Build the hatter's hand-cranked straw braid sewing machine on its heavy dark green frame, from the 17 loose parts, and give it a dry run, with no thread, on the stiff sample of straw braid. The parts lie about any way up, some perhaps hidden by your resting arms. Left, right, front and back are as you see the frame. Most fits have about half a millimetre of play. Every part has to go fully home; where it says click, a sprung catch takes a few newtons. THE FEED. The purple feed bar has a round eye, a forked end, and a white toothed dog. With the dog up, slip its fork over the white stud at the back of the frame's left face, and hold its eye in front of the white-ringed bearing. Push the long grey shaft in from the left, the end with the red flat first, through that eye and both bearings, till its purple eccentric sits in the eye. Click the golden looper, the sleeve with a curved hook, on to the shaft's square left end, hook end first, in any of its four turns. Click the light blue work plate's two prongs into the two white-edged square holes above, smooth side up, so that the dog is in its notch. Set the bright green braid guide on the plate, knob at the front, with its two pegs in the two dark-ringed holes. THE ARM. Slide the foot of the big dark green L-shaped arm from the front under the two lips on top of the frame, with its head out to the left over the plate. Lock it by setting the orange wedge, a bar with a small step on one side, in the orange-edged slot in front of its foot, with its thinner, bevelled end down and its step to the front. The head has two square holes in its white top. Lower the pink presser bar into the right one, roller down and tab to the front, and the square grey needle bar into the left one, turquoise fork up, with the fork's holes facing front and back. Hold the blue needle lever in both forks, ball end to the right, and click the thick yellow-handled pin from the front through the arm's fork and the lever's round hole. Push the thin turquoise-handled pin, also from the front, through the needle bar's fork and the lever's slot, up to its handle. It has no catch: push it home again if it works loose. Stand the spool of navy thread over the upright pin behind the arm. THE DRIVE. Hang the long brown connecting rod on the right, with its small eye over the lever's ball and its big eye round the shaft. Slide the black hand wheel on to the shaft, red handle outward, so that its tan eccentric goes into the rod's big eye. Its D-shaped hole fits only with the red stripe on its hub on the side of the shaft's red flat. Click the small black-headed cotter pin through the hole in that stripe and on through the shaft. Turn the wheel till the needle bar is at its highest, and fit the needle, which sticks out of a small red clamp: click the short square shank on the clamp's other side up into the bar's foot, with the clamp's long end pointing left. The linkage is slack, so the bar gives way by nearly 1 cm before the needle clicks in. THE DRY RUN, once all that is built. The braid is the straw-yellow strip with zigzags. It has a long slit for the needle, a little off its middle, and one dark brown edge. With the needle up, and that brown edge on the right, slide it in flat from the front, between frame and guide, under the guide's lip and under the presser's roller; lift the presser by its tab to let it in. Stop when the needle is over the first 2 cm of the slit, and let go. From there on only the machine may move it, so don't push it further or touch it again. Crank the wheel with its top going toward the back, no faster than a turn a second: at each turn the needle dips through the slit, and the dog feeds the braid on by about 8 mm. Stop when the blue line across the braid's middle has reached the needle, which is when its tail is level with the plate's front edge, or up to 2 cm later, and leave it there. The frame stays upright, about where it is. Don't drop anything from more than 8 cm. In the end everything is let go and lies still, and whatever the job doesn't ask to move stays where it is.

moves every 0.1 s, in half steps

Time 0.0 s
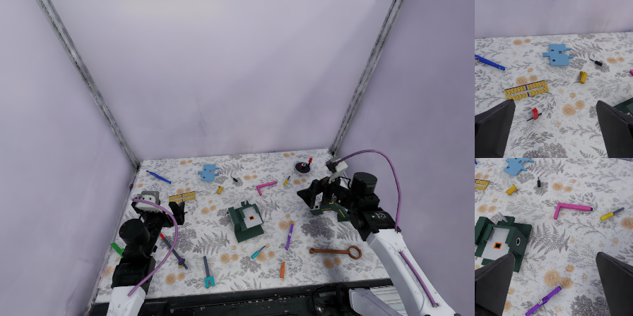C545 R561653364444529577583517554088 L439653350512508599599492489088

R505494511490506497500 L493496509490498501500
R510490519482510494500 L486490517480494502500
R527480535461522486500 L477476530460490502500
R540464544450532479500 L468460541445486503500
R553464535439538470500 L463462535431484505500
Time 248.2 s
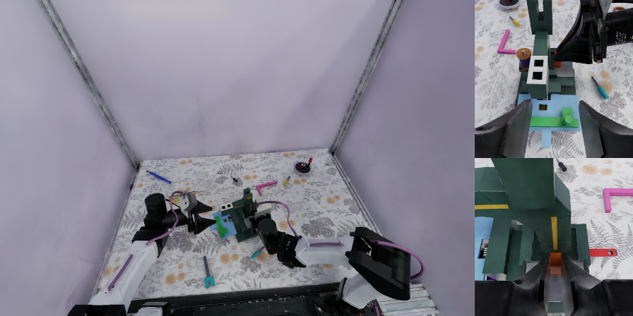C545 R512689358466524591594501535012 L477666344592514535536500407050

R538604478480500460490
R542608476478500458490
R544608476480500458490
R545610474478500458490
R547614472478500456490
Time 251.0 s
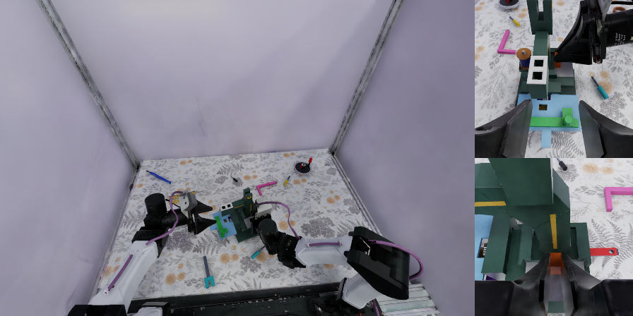C545 R512689358466524591594502535012 L477666344592514535536500407050

R538592480483502466490
R540598478481502464490
R542602478480502462490
R544606476480502460490
R547610474478502458490
R549616473478502458490
R551618473476502456490
R553622471476502456490
R555626469474502453490
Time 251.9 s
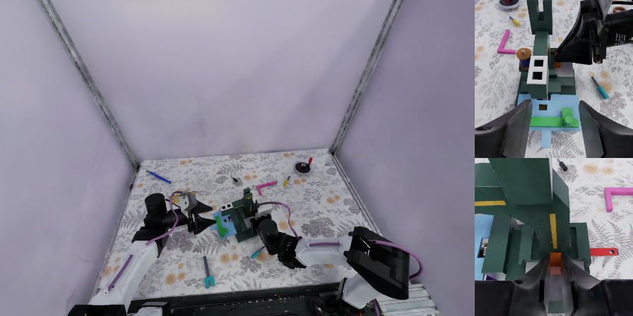C545 R512689358465523591594502535012 L477666344592514535536500407050

R557630469473502451490
R500500500500500500490
hold
R502504498
R502508498
R502508498498500498535
R502508498498500498535
R502508498498500498531
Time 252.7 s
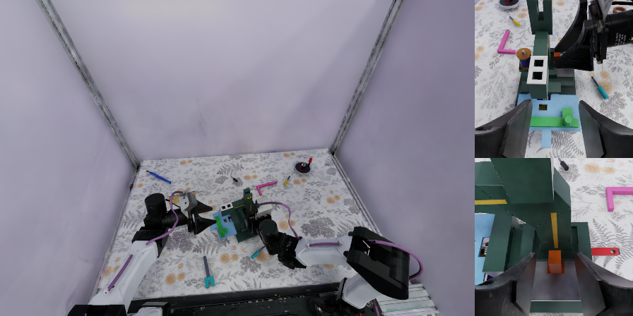C545 R512690358465524591593503535044 L477666344592514535536500407050

R504506500
R507502491
R508498479
R516492457
R521484444
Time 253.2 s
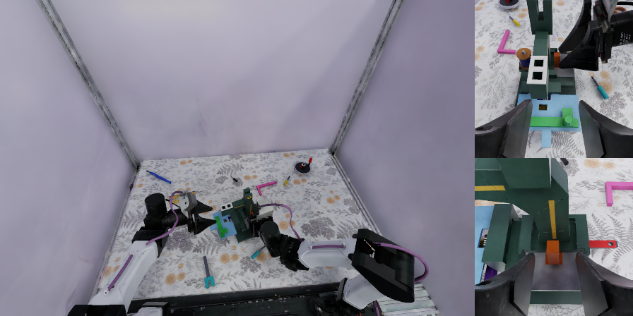C545 R513690355464525590593503537045 L477666344592514535536500407050

R547478430497504494500
R573478427491508487500
R602494486475512471500
R619516539460516458500
R596542610446514453491
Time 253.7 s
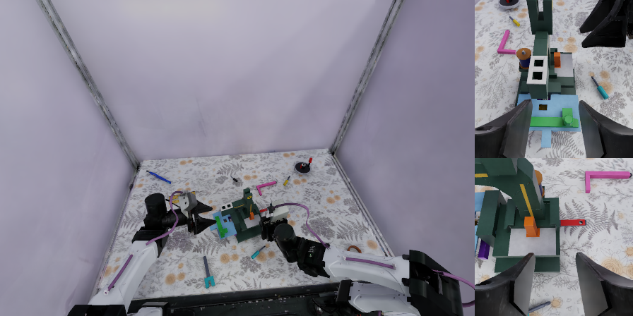C545 R527683351470534589595500531044 L477666344592514535536500407050

R561548642438508458491
R510552652439498470493
R482556651442490480500
R469568638453488489500
R466576629462490494500
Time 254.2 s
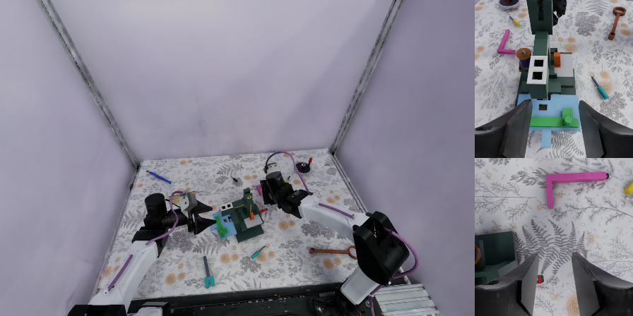C545 R531690383483564575597498524037 L477666344592514535536500407050

R471586598474492496500
R473588574484492496500
R481570548492492497500
R484546541498494498500
R484512541506496501500
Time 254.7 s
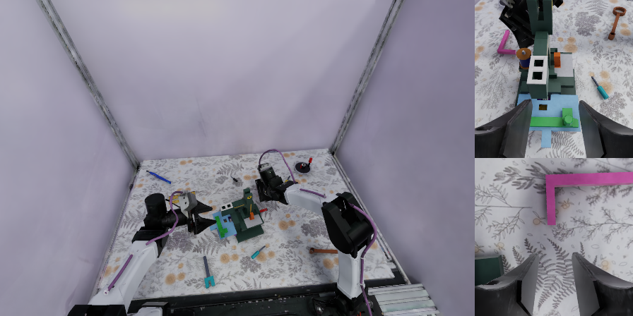C545 R529706392483575564596499527037 L477666344592514535536500407050

R484494541510496503500
R489488535510498503500
R491492531510498501500
R493494529508498501500
R493494529508498501500
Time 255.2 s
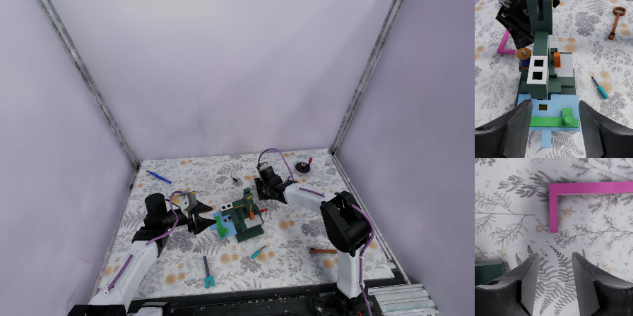C545 R528705394482573566596499528037 L477666344592514535536500407050

R494496526508498501500
R496500516
R497502506
hold
hold
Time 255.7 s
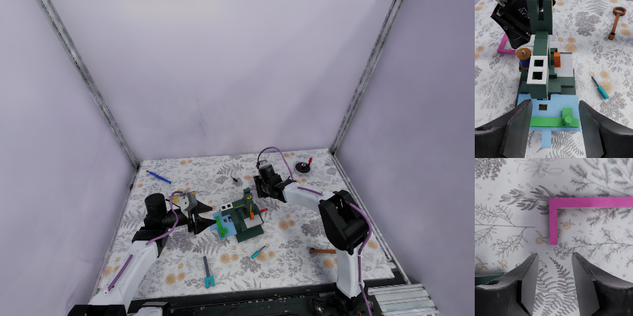C545 R527705397481571568596499528037 L477666344592514535536500407050

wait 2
R497518510
R494528520
R492530521
R494528522
R496518520
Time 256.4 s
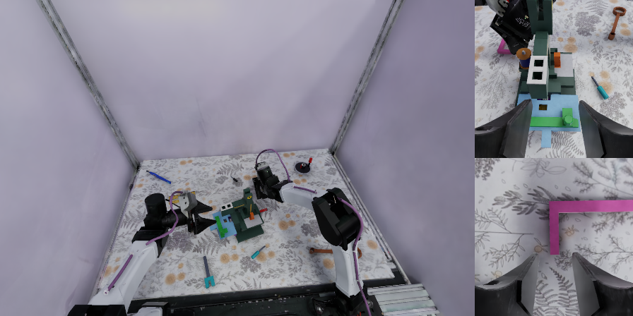C545 R526711399482572567596498528037 L477666344592514535536500407050

R494510522
R494508522
R494508518
R497504514
R497504512
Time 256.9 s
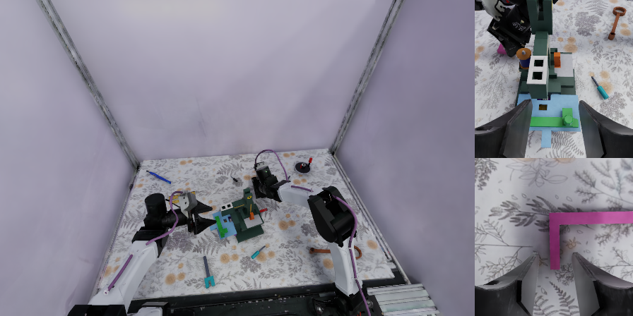C545 R525714402482572567596498528037 L477666344592514535536500407050

R497506512
R497506514
R497504510
R499502506
hold
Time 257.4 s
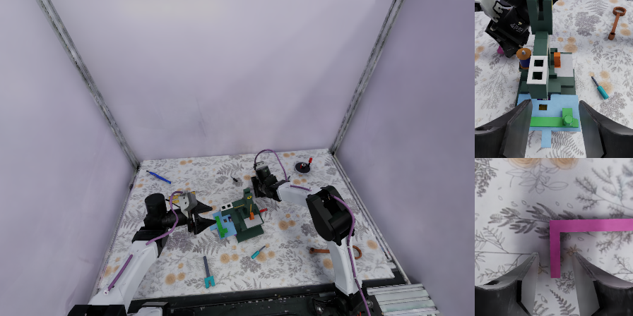C545 R525715404481571568596498528037 L477666344592514535536500407050

hold
hold
R502502500500500502463
R502502500500500502463
R500502500500500500476
R500502498500500500491
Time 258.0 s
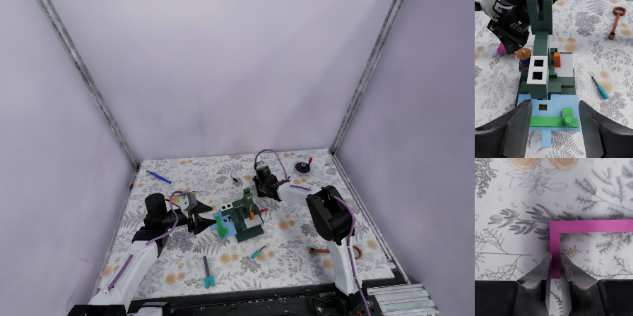C545 R525715404481571568596499528010 L477666344592514535536500407050

R500502498500500500491
R500502498500500500491
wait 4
R500490498
R500480498
R500456498
R498430500
R486380501500498504491
R472332503501498510491
R450292497502496524491
R435272482503496536491
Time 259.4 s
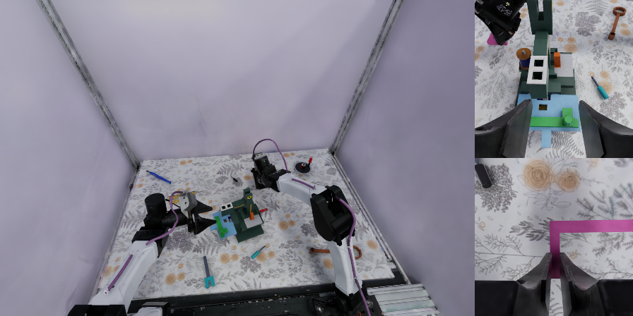C545 R521700407478571567596503529010 L477666344592514535536500407050

R420274454497494550491
R408288433491492557491
R392306411482488567491
R383316400475486572491
R386320387467484577491
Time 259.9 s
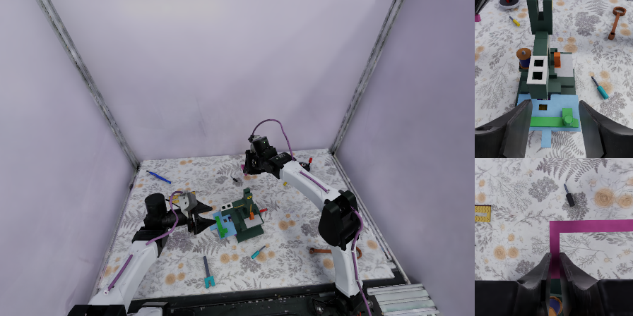C545 R504671401453563561588536531010 L477666344592514535536500407050

R393314379460482581491
R404306366454482584491
R415296355446480583491
R439290339432482582491 L506488505494494495500
R458284331422482581491 L511478507487488491500
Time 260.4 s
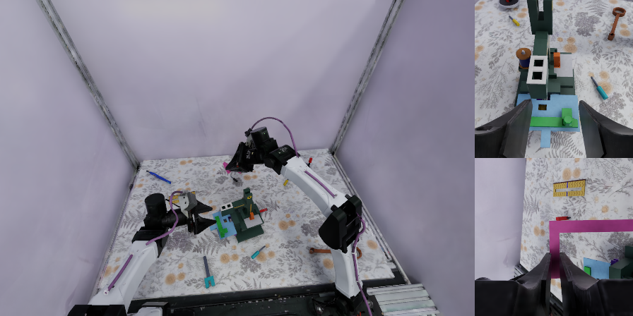C545 R488648384424551540561577517010 L477666344592514536537498407050

R508310336403492569491 L523458516474474473500
R547336344388500558491 L532438521464464458500
R578388375392512540491 L542424520456460436491
R597440407397520522491 L544412522454458417491
R584480440419520508491 L548404519457466405493
